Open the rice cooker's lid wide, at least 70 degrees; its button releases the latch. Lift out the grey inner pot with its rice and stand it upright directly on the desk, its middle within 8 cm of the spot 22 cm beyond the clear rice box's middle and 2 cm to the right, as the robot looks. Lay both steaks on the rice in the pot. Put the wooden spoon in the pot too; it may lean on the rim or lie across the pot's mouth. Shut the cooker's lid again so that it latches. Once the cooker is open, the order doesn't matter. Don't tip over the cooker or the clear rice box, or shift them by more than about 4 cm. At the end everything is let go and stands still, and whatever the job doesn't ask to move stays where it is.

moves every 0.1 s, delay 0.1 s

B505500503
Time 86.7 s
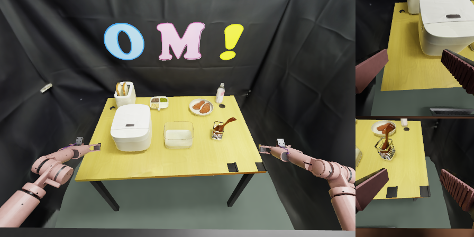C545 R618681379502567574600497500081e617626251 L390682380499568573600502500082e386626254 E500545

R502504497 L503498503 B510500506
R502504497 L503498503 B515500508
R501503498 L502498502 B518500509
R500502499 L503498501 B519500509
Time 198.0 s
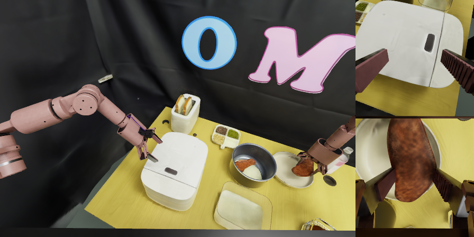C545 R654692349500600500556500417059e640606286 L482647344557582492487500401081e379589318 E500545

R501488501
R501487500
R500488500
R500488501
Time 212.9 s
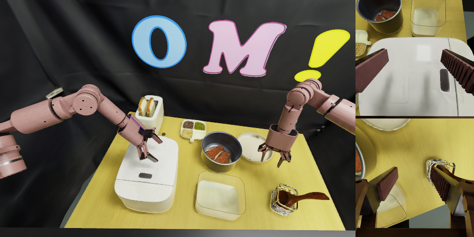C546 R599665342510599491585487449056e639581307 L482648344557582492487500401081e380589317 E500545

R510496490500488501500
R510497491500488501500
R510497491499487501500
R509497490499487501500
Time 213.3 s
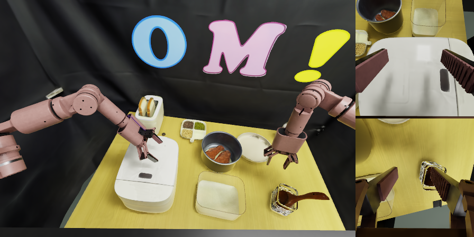C546 R603663338510599493593488466056e645579304 L482648344557582492487500401081e380589317 E500545

R509496490500488501500
R510496491500488501500
R510496491500488501500
R509496490500488501500
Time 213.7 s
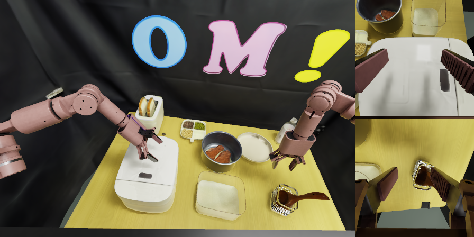C546 R607661334509599494598490485056e651575301 L482648344557582492487499401081e380589317 E500545

R510497490500487501500
R510497491500488501500
R510496490500488501500
R509496490500488501500
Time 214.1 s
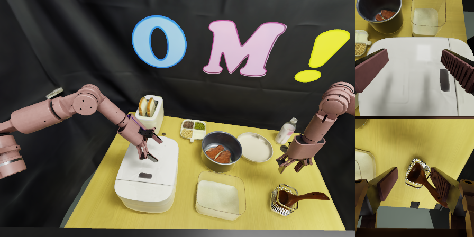C546 R610659330509600496600492504056e656571297 L482648344557582492487499401081e380589317 E500545

R509497491500488501500
R510497491500488501500
R510496490500488501500
R510496490500488501500
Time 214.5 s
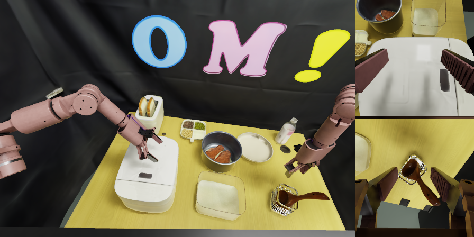C546 R614658326507600498597493523056e662566293 L482648344557582492487499401081e380589317 E500545

R510497490500488501500
R510497491500488501500
R510496491500488501500
R509496490499488501500
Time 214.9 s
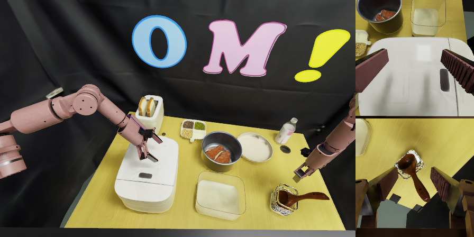C546 R618656321505600499591495542056e666560288 L482648344557582492487499401081e380589317 E500545

R510496490499488501500
R510496491500488501500
R510497490500488501500
R506498494500493500500
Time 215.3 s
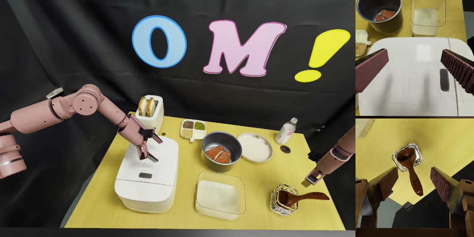C546 R621654317504600500581497559056e670553283 L482648344557582492487499401081e380589317 E500545

R505498495500494500500
R505498493500491501500
R507498493500493501500
R506498494500494500500
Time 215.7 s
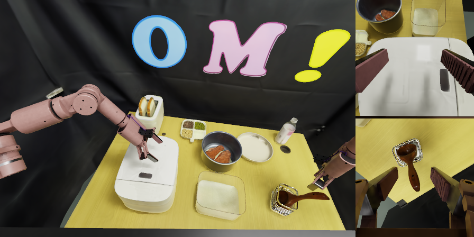C546 R624653315503600500573498568056e672548280 L482648344557582492487499401081e380589317 E500545

R506498494500493500500
R505498495500493501500
R505499496500495500500
R504499496500495500500
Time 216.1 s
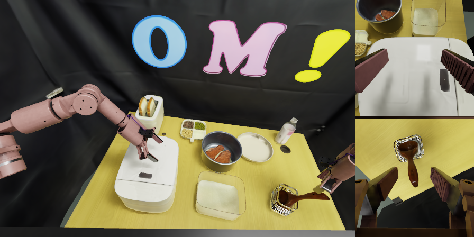C546 R626652313502600501566498575056e673544277 L482648344557582492487499401081e380589317 E500545

R503499496500495501500
R504499496500496501500
R504500496499497500500
R503500497499497500500
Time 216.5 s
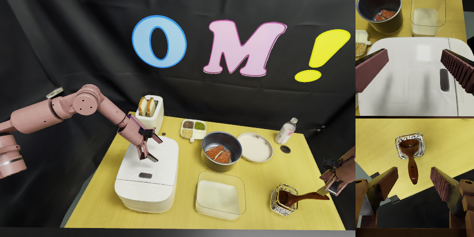C546 R627651311501600501561499579056e673541275 L482648344557582492487499401081e380589317 E500545

R502499498500496500500
R502500498
R501500498500498500500
R501500498
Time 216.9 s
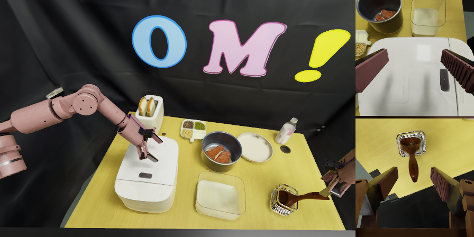C546 R628651310501600500558499582056e673539274 L482648344557582492487499401081e380589317 E500545

R502500498500498500500
R502500498500497501500
R502500498
R502500498500498500500
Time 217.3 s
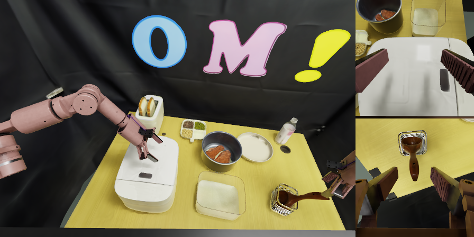C546 R628650309500600501555500584056e673538273 L482648344557582492487499401081e380589317 E500545

R502500498
R502499498500498500500
R502500498500497500500
R501500499
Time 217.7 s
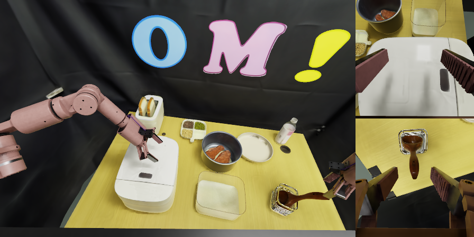C546 R629650309500600501552499586056e673536272 L482648344557582492487499401081e380589317 E500545

R501500498500498500500
R501500499
hold
hold
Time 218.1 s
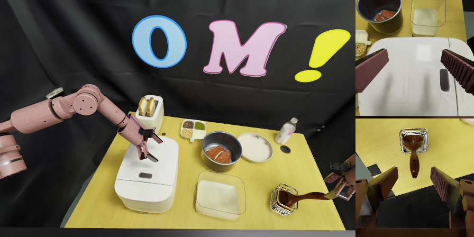C546 R630650308500600501550499587056e673535271 L482648344557582492487499401081e380589317 E500545

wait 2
R501506499500498500500
R501512499500497500500
R500513499500497500500
R500513499500496500500
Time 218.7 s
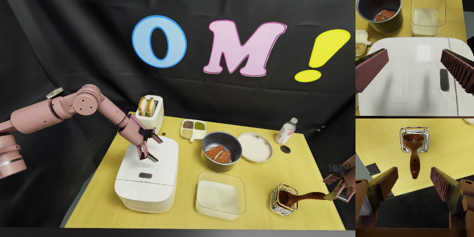C546 R630653308500600501547499588056e673536272 L482648344557582492487499401081e380589317 E500545

R500514499499497500500
R501514499499498500500
R500513500
R500513499
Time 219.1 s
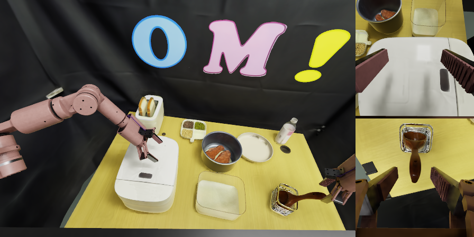C546 R630658308500600500544500590056e673540273 L482648344557582492487499401081e380589317 E500545

R500514499
R500514500
R499512500
R499511499
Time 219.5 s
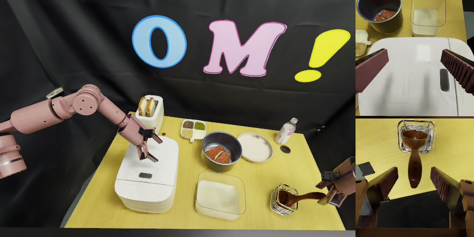C546 R630664308500600500543500590056e673544275 L482648344557582492487499401081e380589317 E500545

R500510499
R500510500
R500505500500500500460
R500502500500500500460
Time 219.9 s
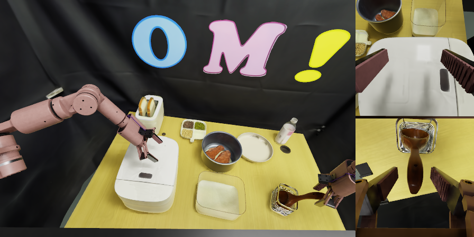C546 R630667308500600500543500590050e673547276 L482648344557582492487499401081e380589317 E500545

R500501500500500500460
R499500500500500500475
R500500500500500500475
R500501500501500500475
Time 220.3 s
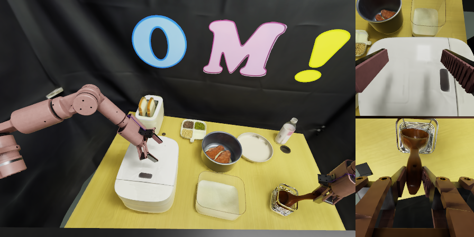C546 R630667308500600500543500590025e673547276 L482648344557582492487499401081e380589317 E500545

R500495500
R500489500
R500488500
R500487500
